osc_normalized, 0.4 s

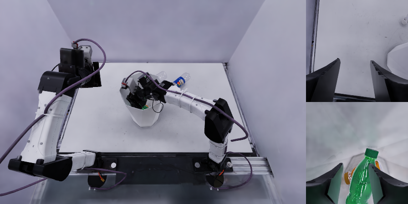R 289 113 172, 14 74 -66, 96 -25 -9, 48. L 313 286 338, 75 11 -66, 9 -99 -6, 57. Camera -111 9 854, 51 0 -86, 0 -100 0

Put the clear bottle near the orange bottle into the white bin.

[0.021, -0.119, 0.225, 0.016, -0.069, -0.106, -0.03, 0.160, -0.108, -0.154, -0.072, -0.019, -0.164, -0.23]
